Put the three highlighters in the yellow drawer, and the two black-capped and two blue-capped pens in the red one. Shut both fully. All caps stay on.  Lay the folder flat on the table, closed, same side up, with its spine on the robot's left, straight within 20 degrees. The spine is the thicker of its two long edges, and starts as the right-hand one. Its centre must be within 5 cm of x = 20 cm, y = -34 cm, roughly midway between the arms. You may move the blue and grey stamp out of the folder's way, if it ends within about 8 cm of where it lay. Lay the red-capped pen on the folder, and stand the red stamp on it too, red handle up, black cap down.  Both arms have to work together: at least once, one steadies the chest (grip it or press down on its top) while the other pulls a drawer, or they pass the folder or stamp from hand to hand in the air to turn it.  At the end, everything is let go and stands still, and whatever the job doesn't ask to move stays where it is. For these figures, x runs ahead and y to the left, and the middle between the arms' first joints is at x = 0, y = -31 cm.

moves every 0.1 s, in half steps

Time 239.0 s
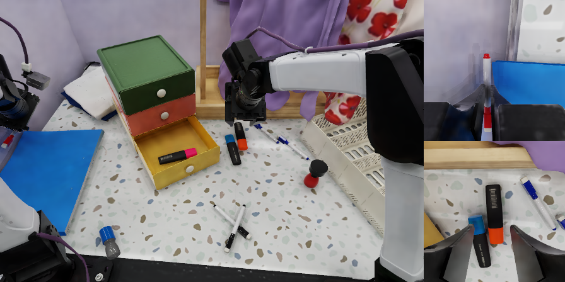C548 R522627380501581559600497503052 L368630372457572554585552498009

hold
hold
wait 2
R495504507502498502500
R491504515506498503500
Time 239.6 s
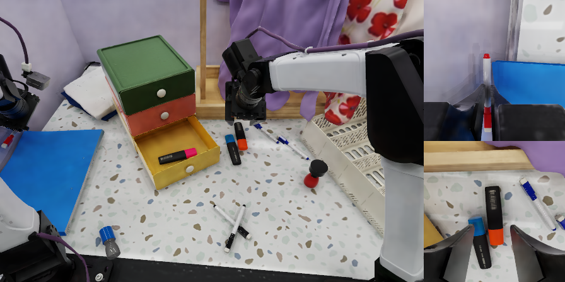C548 R522627381501580560600498501052 L368630372457572554585552498009

R494528519
R496552520
R503572515498498500500
R511584508493498497500
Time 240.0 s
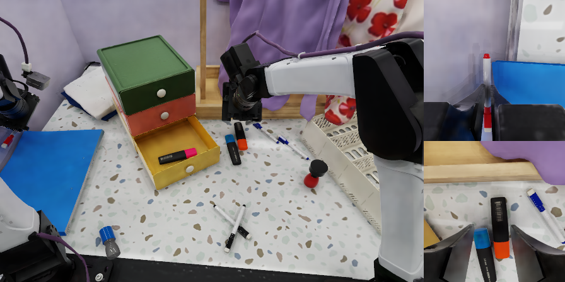C548 R520631384500578563600500501052 L368630372457572554585552498009

R516576499491498494500
R515564495491498494500
R512546490493496497500
R510534488494496497500
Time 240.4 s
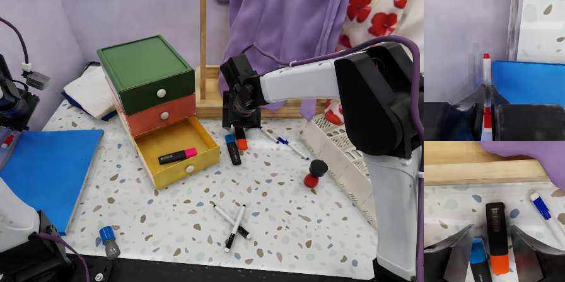C548 R521638385501579561600499500052 L368630372457572554585552498009

R510528488494496497500
R511526486494496497500
R511524486493496497500
R511524486493496497500
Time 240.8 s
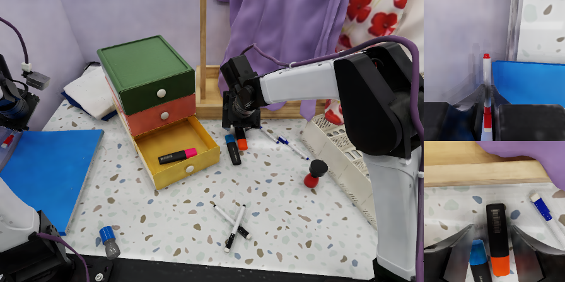C548 R521638386501579562600499500052 L368630372457572554585552498009

R511524484493496497500
R511524486493496497500
R506518489494496497460
R501510494496498499460
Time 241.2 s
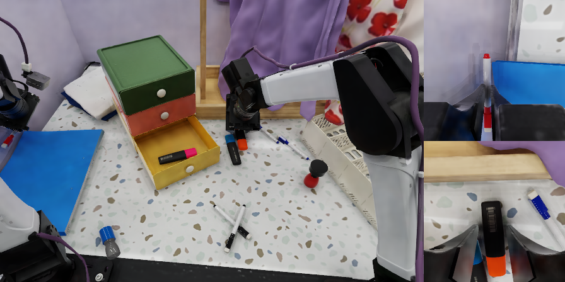C548 R522640385502580561600497501035 L368630372457572554585552498009

R501510494496498499460
R500510492496500499474
R499510494496500501474
R499510494496500501474
R499510494
R499510494
R501508494
R501508494
R501508494
R501508494
R501508494
R501508494
R505504483493500497490
R511500474489498494490
R504466466491488494490
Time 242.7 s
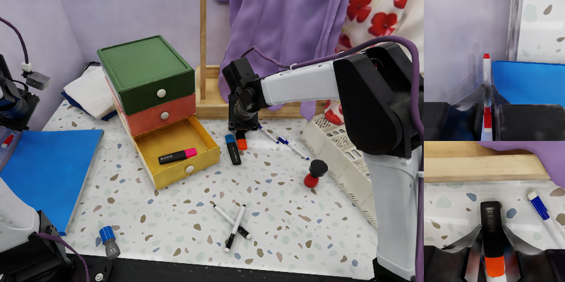C548 R522640385501580561600497501028 L368630372457572554585552498009

R499434459493480495490
R485398440497458493490
R473364428503438494490
R455344423513418498490
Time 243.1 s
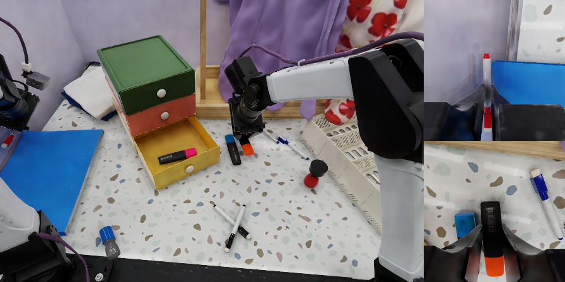C548 R524638377497585553599494515028 L368630372457572554585552498009

R438334419520402502490
R428354415522392502490
R429380413520388500490
R424404419518386499490
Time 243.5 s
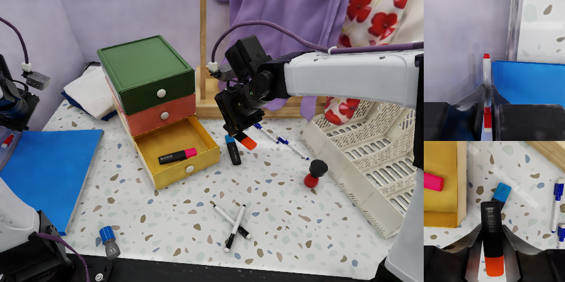C548 R514620363469582548578493563028 L368630372457572554585552498009

R421414420518386499490
R416422425518384499490
R409420432520380502490
R396416448521380506490
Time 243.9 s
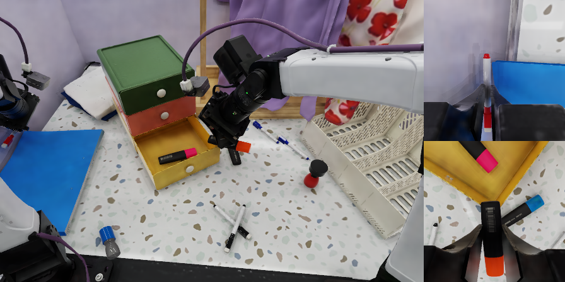C548 R504616352451583526534490593028 L368630372457572554585552498009

R386426458521380508490
R381454472517392507490
R384474476515400505490
R389482496517420509490
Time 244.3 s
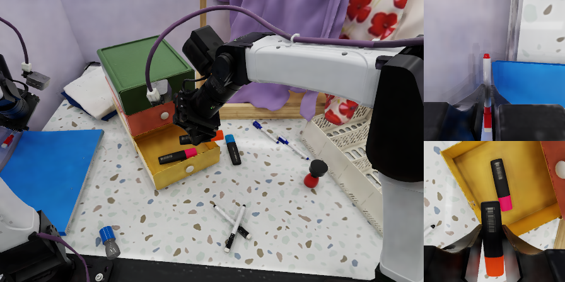C548 R489614351442581506490486599028 L368630372457572554585552498009

R394484511520436514490
R418506515517456515490
R440526517514470513490
R459542515508482510490
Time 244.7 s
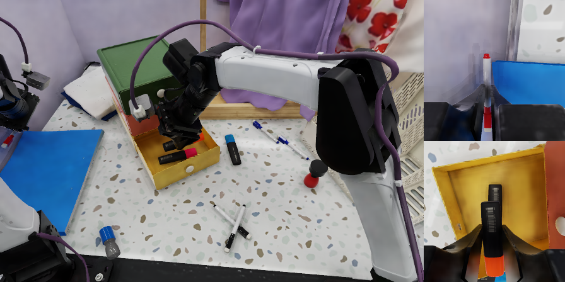C548 R478623353442581494466482592027 L368630372457572554585552498009

R464548518506488509490
R469538515506492509490
R475528512504494509490
R478506508504496509490
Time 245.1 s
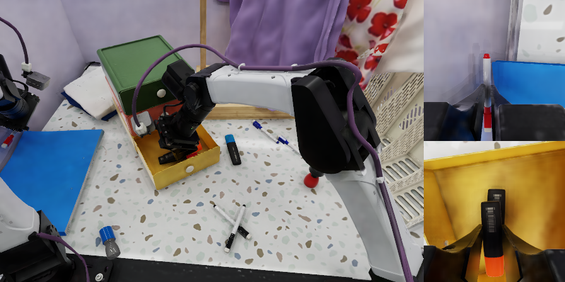C548 R477634355443582492464484592027 L368630372457572554585552498009

R478490508506496511490
R481488503504496509490
R484488499503496507490
R486486497501496506490
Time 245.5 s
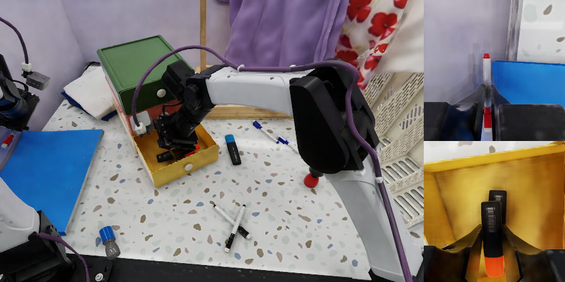C548 R475635356441581493464481591027 L368630372457572554585552498009

R489486496501496504490
R488486498501496504514
R489488496501496504513
R490488498501496504513
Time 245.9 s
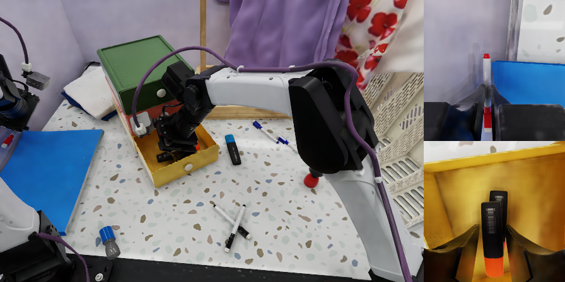C548 R475635355441581493463482591039 L368630372457572554585552498009

R492484500
R491480502503498505500
R491480502
R493482503
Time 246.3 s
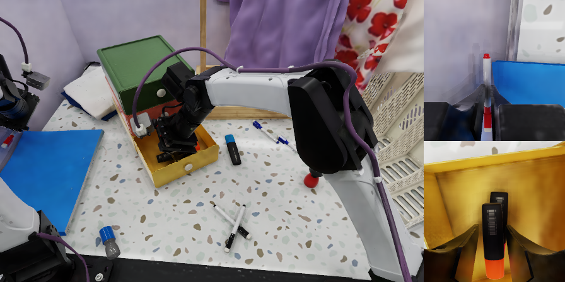C548 R475636355441580492463482591039 L368630372457572554585552498009

R501476496500500500500
R508472487496500497500
R516448479495502495500
R522426470495502495500
R525386464
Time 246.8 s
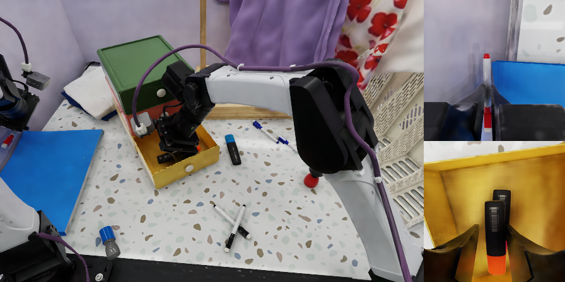C548 R476635354443582490462485591039 L368630372457572554585552498009

R525348462
R536328462502506502500
R549332456500512500500
R583354446492524490500
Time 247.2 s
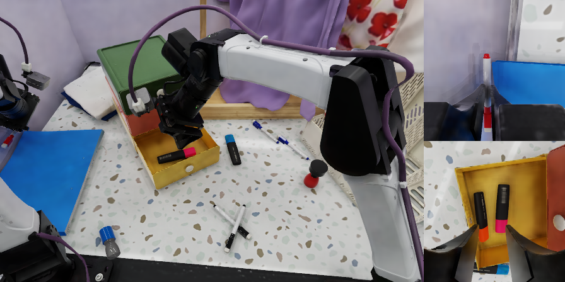C548 R480613349442581490463485592039 L368630372457572554585552498009

R608374443483536483500
R626388448476556475500
R637394452473572469500
R638406471472592466513
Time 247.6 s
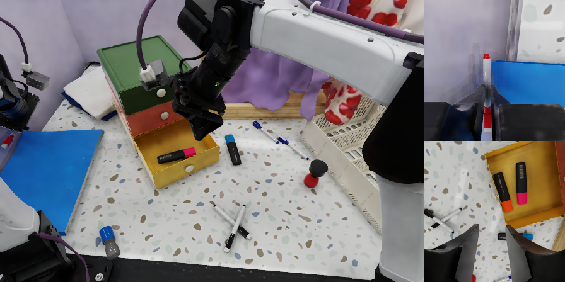C548 R493596341447584493482496598041 L368630372457572554585552498009

R632412482472604464513
R615436495474612467510
R603454503474616467500
R589480513475616469500
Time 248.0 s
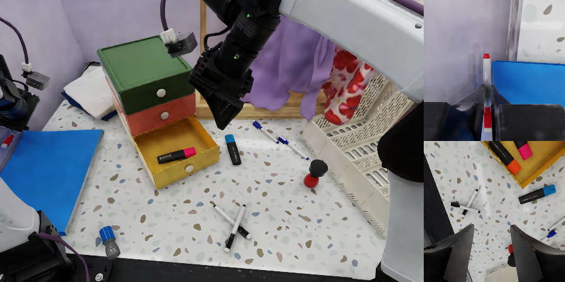C548 R506586340458591505529508595052 L368630372457572554585552498009

R577494523479616470500
R564520536483616472500
R554540549484616475500
R545574565486616475500
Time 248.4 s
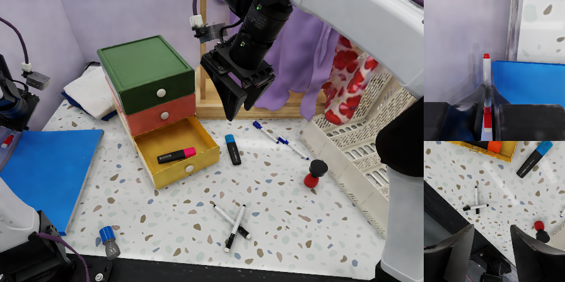C548 R513586344471595514572511568052 L368630372457572554585552498009

R538598578488614475500
R532630589492602476500
R527652593494590477500
R522658590496572479500
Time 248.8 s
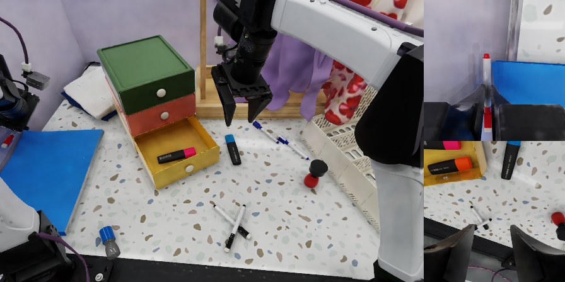C548 R515600352486598516594508534052 L368630372457572554585552498009

R518656589497556481500
R514632576501538484500
R515614562501528484500
R516578544503520486500
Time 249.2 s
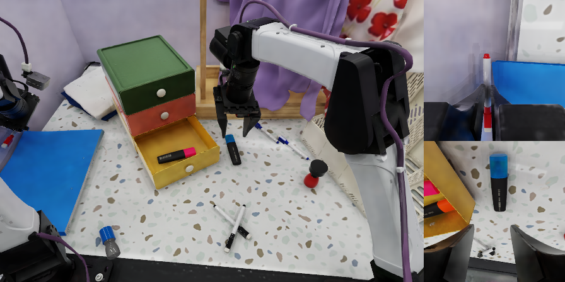C548 R515623363495599512599503514052 L368630372457572554585552498009

R516552532504514489500
R518526526506512489500
R518510522508510491500
R521508518506510489500
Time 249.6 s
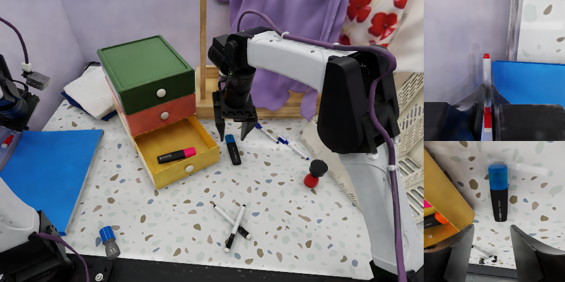C548 R514627364496599512599503512052 L368630372457572554585552498009

R521508516506508489500
R521508516506508489500
R521508516504508489500
R520508514504508491500
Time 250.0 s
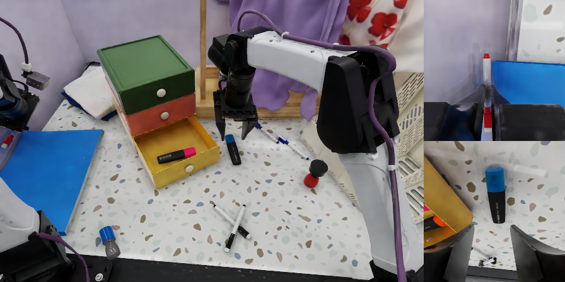C548 R515627365497599513599501511052 L368630372457572554585552498009

R517506509503506494500
R512504502
R505502497
R501502494
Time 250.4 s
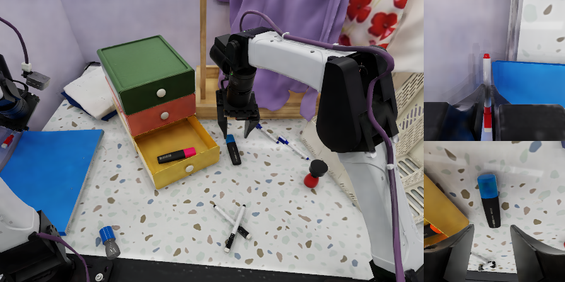C548 R517628367500599515600498508052 L368630372457572554585552498009

R500502492
R500500492
R499498494
R496494497
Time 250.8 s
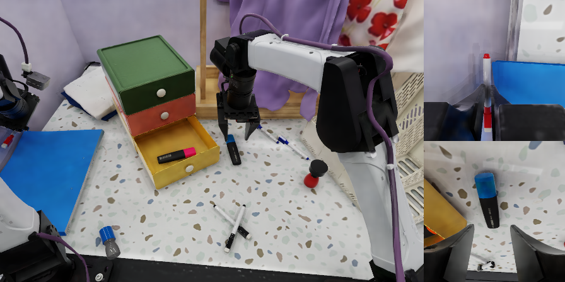C548 R518629366501599514600498508052 L368630372457572554585552498009

R496492499
R496490501
R496490499
R496492499
R496492499
R498492500
R498492500
R498492500
R498492500
R498494500
R500496500
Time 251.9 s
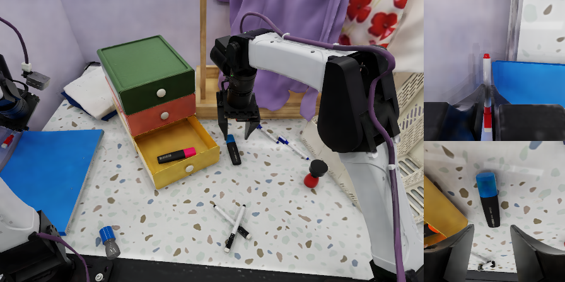C548 R517629366500599515600498508052 L368630372457572554585552498009

hold
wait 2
R495506507502496500500
R491512517506492501500
R488532518506488501500
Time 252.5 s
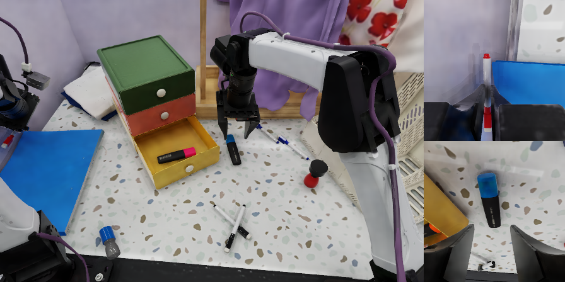C548 R517628367500599515600499509052 L368630372457572554585552498009

R488554520504486501500
R492570513500488498500
R497582507496488497500
R500582502493492495500
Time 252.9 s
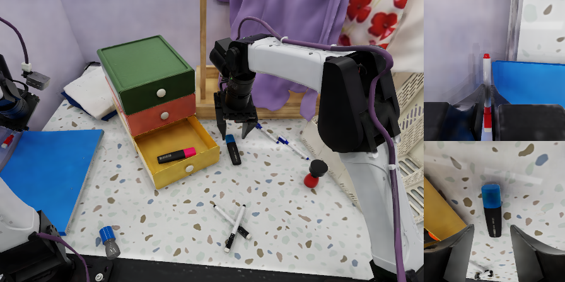C548 R516632369497598519599500514052 L368630372457572554585552498009

R503584496491494494500
R503574494491496492500
R505566493491496494500
R503554494491496494500
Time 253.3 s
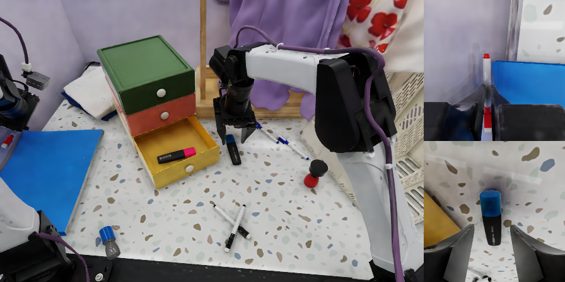C548 R516636369497598518599500515052 L368630372457572554585552498009

R503550496493498495500
R503548494491498494500
R503548494491498494500
R503548494491498494500
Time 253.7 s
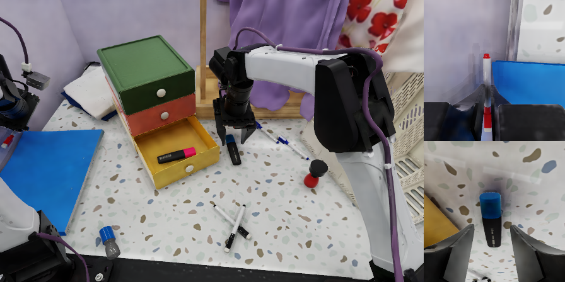C548 R516638369498598517599499515052 L368630372457572554585552498009

R503542494493498495500
R500524498496498497460
R500508502500500500460
R498508502500500500460
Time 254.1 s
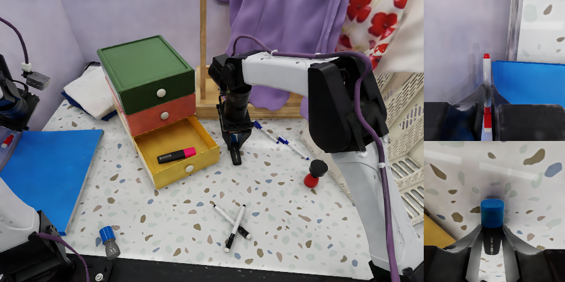C548 R517641368500599515599497516027 L368630372457572554585552498009

R496506501500500500475
R498506502500500500475
R498506502500500500475
R496506501
R496506501
R496506501
R496506501
R496506501
R496506501
R496506501
R496506501
R496506501
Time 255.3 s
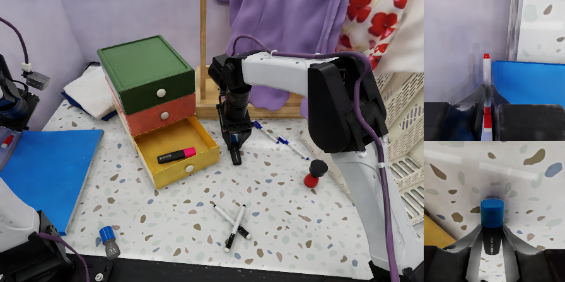C548 R517641368500599515599497516027 L368630372457572554585552498009

R504498491496500497490
R512488478491500494490
R512458478491500496490
R513426476493500497490
R511392472498498498490
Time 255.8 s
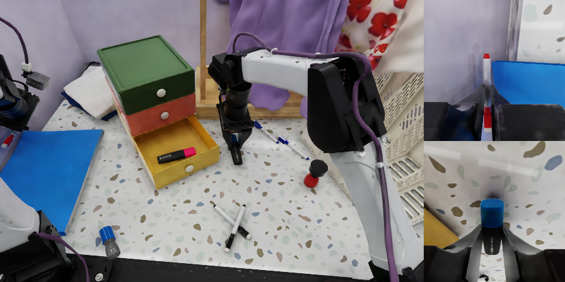C548 R517639367501599512599497516027 L368630372457572554585552498009

R512368468504496501490
R518356448504492499490
R522340437508488500490
R522330427511478498490
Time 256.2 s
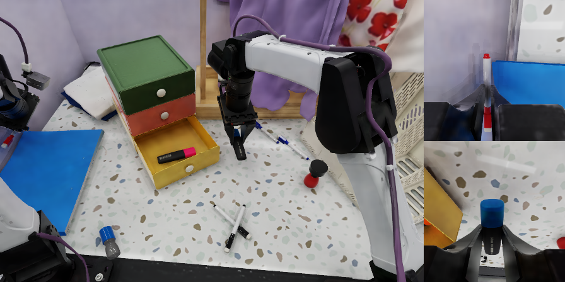C548 R518626362501599512598497520027 L368630372457572554585552498009

R526336415511470496490
R517346410514452490490
R507354408519436487490
R477368425529416487490
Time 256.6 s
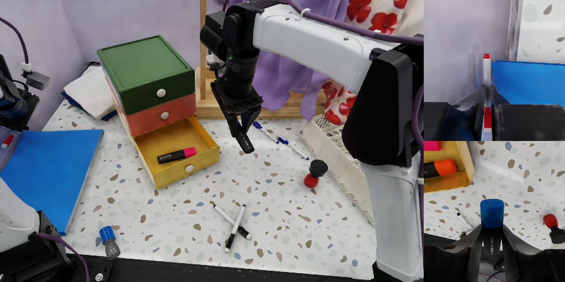C548 R515608351498598517590494542027 L368630372457572554585552498009

R452376442536402491490
R426402472542394494490
R412424494544390494490
R414456512540400493490
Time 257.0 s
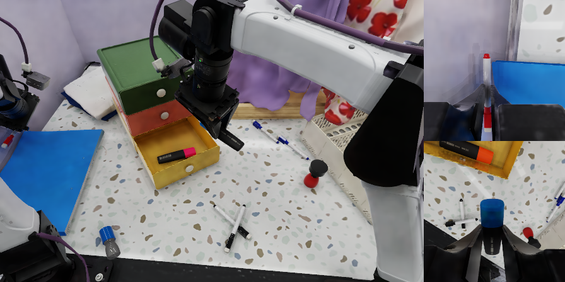C548 R502599343488595527557484581027 L368630372457572554585552498009

R414480527538408493490
R422506538534420492490
R427520541530430491490
R428518546529438495490
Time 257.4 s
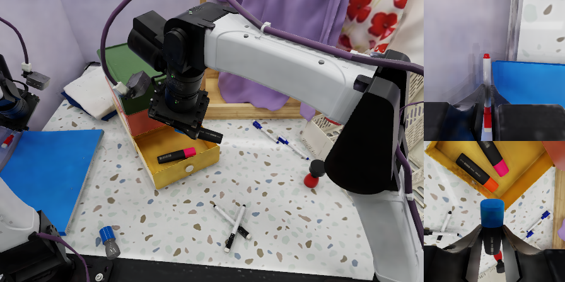C548 R491603346480593531524474594027 L368630372457572554585552498009

R428512548529444499490
R425516551528454505490
R423518553525462509490
R436534549521474510490
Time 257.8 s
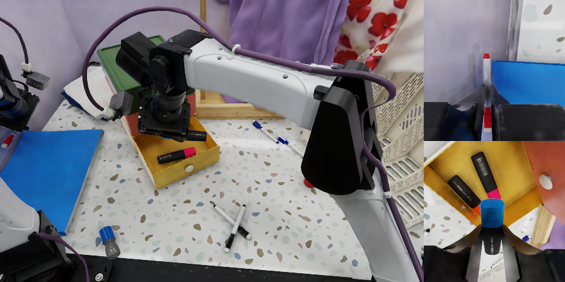C548 R481613352475591533498466594027 L368630372457572554585552498009

R447550543517482509490
R465564534511490506490
R481580527506494503490
R490572522502498500490
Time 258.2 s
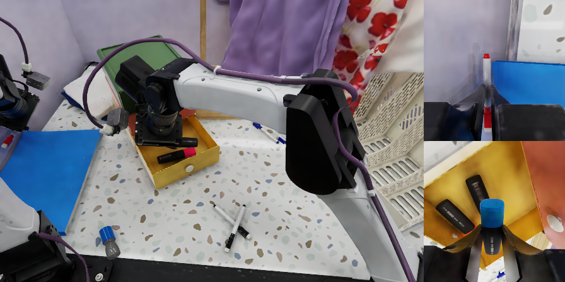C548 R476624356472590534493462592027 L368630372457572554585552498009

R496558520
R497528516502500502490
R498504512
R498490512503502505490
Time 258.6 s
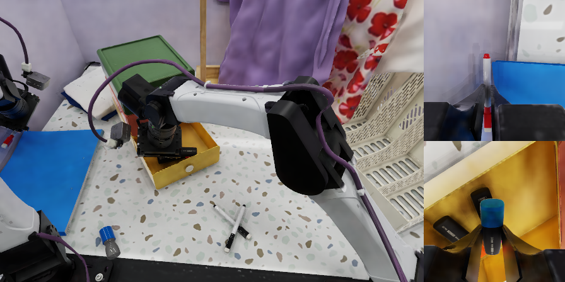C548 R475634357474591532491464593027 L368630372457572554585552498009

R500484512503502505490
R502482511503502505490
R502480511503502505490
R502480511503502505514
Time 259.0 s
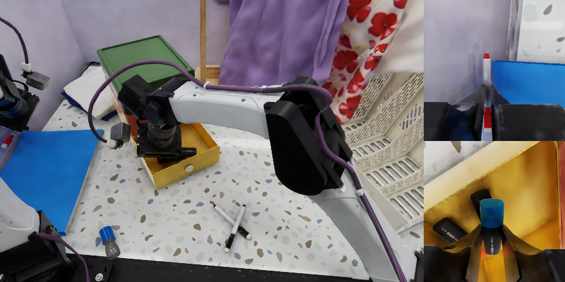C548 R475635357474591532491464593027 L368630372457572554585552498009

R502480511503502505514
R502480511503502505513
R502482509
R503482505
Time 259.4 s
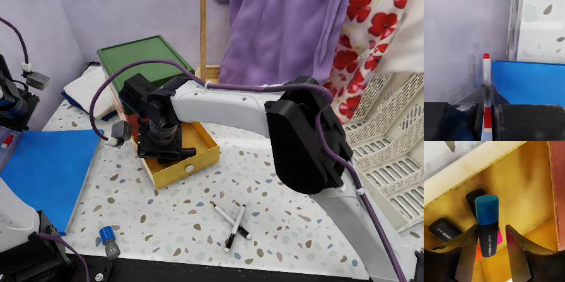C548 R475634358473590533492463593039 L368630372457572554585552498009

R502484500
R500484498
R510478490498500498500
R519470483497500493500
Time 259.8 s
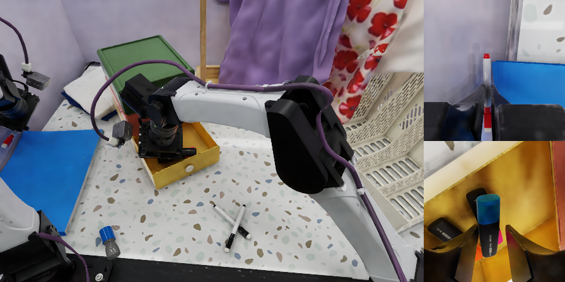C548 R475635358473591533492464593039 L368630372457572554585552498009

R525442474495500493500
R531416467495500493500
R516384468500502502500
R500360476506502511500
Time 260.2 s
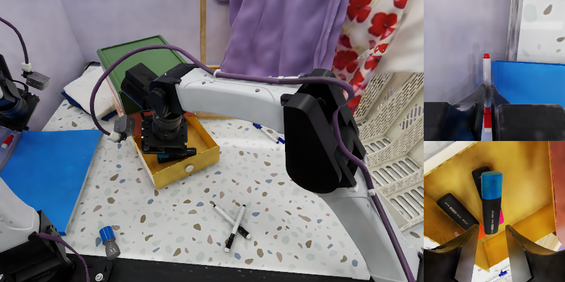C548 R479625355476592532491465593039 L368630372457572554585552498009

R491364484510506520500
R491386484510508522500
R493424480508512524500
R494458479506514523500
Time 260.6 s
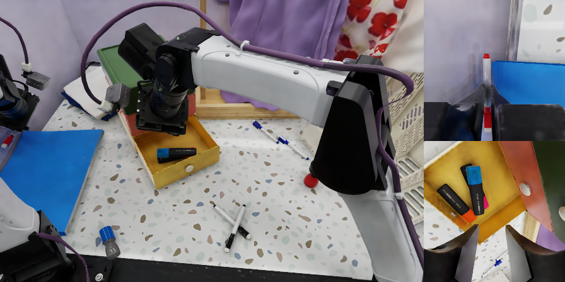C548 R479608355467586538497459591039 L368630372457572554585552498009

R494478477506520532500
R489476484510524543500
R493460480515534562500
R495440481522542579500
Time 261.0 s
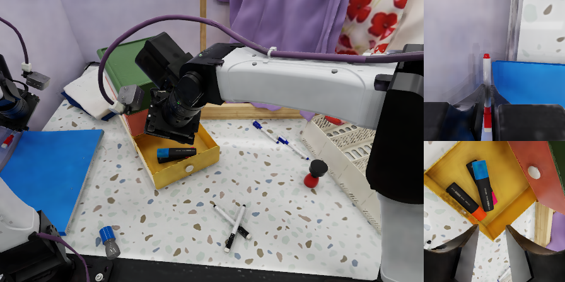C548 R483609350461582542510458590039 L368630372457572554585552498009

R504436476525550594505
R506436477530556603505
R504456478529558607500
R503472482526560609500
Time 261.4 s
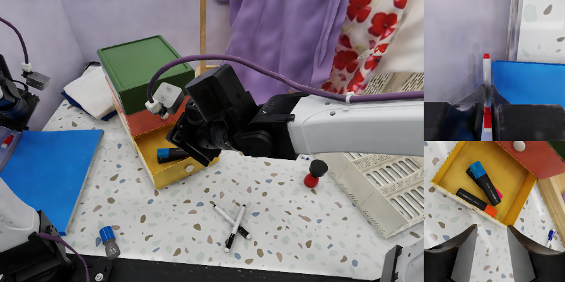C548 R491606342446559560545460580044 L368630372457572554585552498009

R496488491523556606500
R490494498521554604500
R483508503519550595500
R481524505516546586500
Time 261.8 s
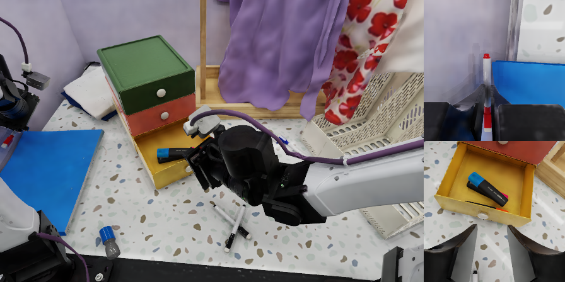C548 R494613337444531577574477563044 L368630372457572554585552498009

R481560503511538563500
R488582500504532545500
R489558504504524533500
R489534504503518527500
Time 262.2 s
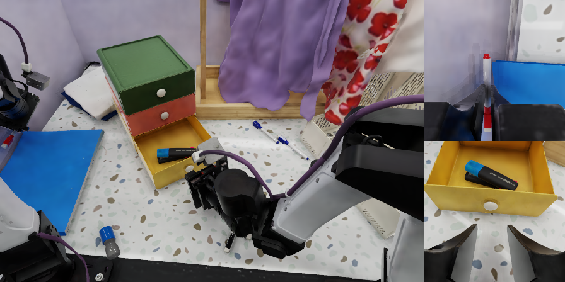C548 R492629336451521585585491552044 L368630372457572554585552498009

R493506505504514521500
R493498503503510517500
R496502501502508511500
R496510499499506506500
